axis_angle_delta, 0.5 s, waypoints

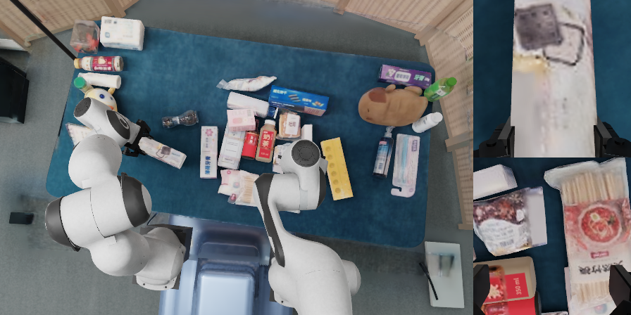R 314 -161 215, 0 0 -100, -98 20 0, 85. L 359 345 68, -14 -40 -91, -95 30 1, 46. Camera 141 -17 1507, 15 2 -99, 12 -99 0

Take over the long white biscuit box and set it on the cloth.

right position: -0.3 -4.9 0.3; rotation: -0.72 0.41 0.56 0.1; gripper: 8.5
left position: 0.2 -0.3 -3.1; rotation: -0.41 -0.91 0.08 0.5; gripper: 0.6
